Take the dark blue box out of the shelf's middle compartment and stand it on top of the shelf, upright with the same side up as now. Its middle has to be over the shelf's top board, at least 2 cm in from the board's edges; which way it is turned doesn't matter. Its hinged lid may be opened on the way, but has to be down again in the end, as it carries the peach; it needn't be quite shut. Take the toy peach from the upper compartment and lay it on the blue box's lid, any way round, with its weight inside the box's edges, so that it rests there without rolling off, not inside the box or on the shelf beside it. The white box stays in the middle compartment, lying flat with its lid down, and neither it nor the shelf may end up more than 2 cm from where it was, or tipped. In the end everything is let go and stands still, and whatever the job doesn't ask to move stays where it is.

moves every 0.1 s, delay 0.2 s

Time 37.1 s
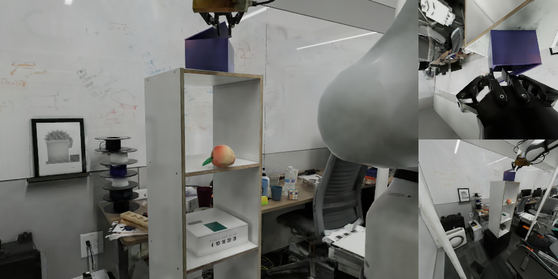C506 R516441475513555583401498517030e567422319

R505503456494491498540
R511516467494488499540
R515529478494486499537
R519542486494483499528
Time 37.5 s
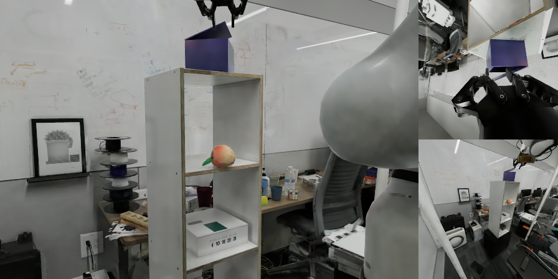C506 R516441464507559581400499510060e572424311

R513533492496486500520
R510534494498485500511
R507535494499483500500
R508541494499481500500
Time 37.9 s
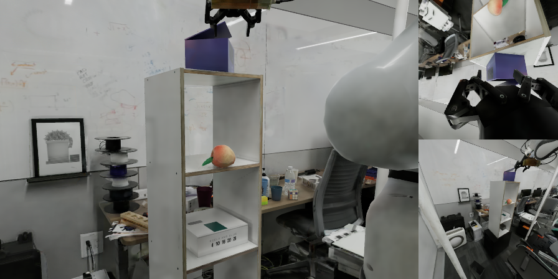C506 R522453461499564577400500498088e578425308

R506533494500484501500
R506533494501482501500
R505535493501480501500
R505535494502480501500
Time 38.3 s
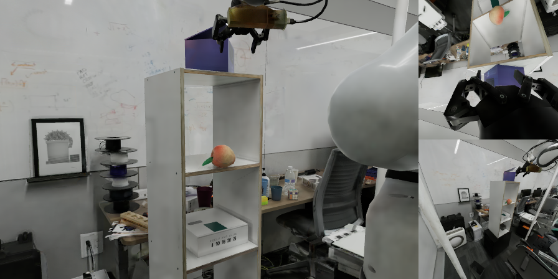C506 R525464461489565575401501485088e584426308

R505538494502478501500
R504540494502477501500
R502537494502478502500
R501539494502479502500
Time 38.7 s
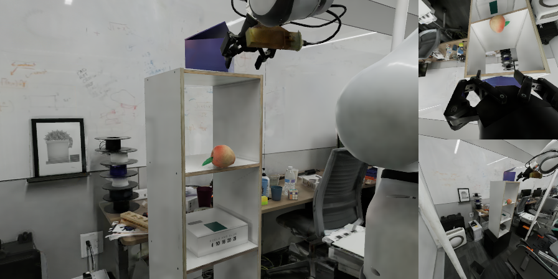C506 R529476461476565572406501467088e592428310

R499540494503480502500
R497543495503480502500
R495532495503484502500
R493532497503486503500
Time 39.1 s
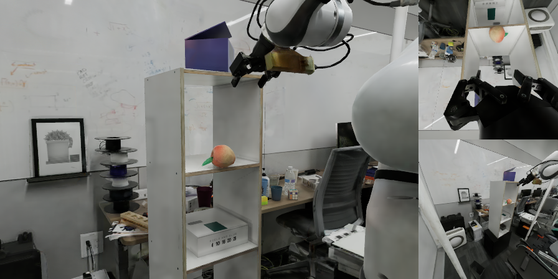C506 R531490461463565566413501451088e602431316

R491533499503487502500
R490539500503488502500
R489543503503488502500
R488544507503489502500
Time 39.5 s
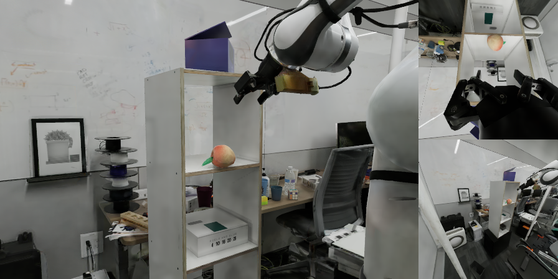C506 R531501460455564562419499442088e608434323

R488542510503490501500
R489531509503493500500e502503537
R489526510504495499500e496501533
R491522511504496499500
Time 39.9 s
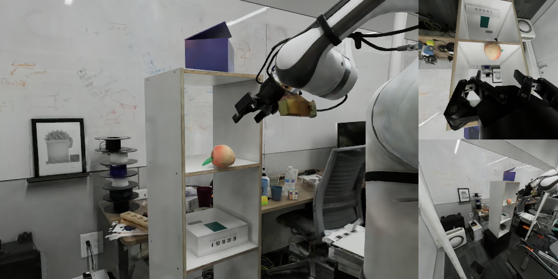C506 R529514461448563558424497435088e613436333

R492521512504497498500
R493518512504497498500
R494514512504497498500
R496511512504497498500
